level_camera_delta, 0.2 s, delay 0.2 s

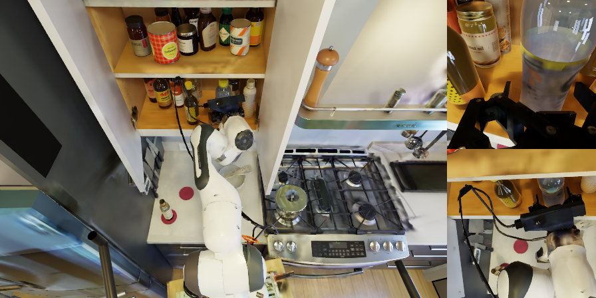R -2 771 803, -21 42 88, 97 0 24, 89. Camera 1407, 0 80 60, 100 0 0

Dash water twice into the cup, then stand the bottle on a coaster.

R500495515502501501501
